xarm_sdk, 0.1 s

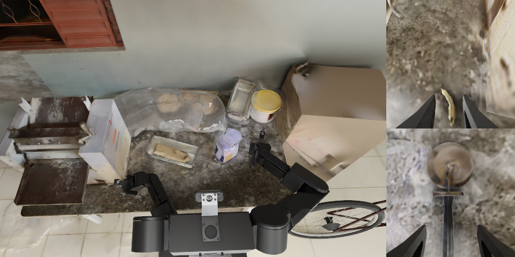R 474 -333 60, 36 -10 -93, -27 -96 0, 55. L 290 435 25, -5 72 -69, 100 8 2, 29. Camera -123 49 1227, 55 -1 -83, -4 -100 -1
right.set_servo_cartesian([474.1, -333.2, 60.5, -179.9, -22.2, -15.6])
right.set_gripper_position(469)
left.set_servo_cartesian([290.3, 435.5, 25.1, 178.6, -46.2, 95.7])
left.set_gripper_position(246)

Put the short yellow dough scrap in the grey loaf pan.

right.set_servo_cartesian([474.0, -333.2, 60.3, -179.9, -22.2, -15.6])
right.set_gripper_position(472)
left.set_servo_cartesian([291.3, 436.2, 16.4, 179.4, -46.2, 94.9])
left.set_gripper_position(257)
